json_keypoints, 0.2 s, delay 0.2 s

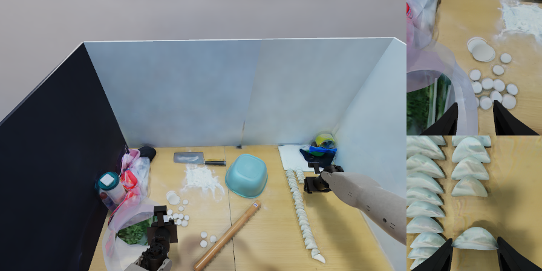R 632 -453 42, 25 0 -97, 0 -100 0, 45. L 450 211 125, 76 7 -64, 8 -100 0, 35. Base. Camera 157 61 927, 68 0 -73, 0 -100 0
{"right": {"points": [601.4, -452.7, 157.9, 631.9, -420.3, 41.8, 632.1, -485.6, 42.0]}, "left": {"points": [358.8, 203.1, 202.6, 452.6, 183.5, 125.3, 448.0, 238.5, 125.5]}, "base": [0.0, 0.0, 0.000]}

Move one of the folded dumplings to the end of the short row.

{"right": {"points": [611.0, -465.0, 152.1, 641.6, -432.4, 36.2, 641.9, -496.5, 36.0]}, "left": {"points": [358.6, 203.0, 202.5, 452.4, 183.1, 125.2, 447.8, 238.7, 125.4]}}
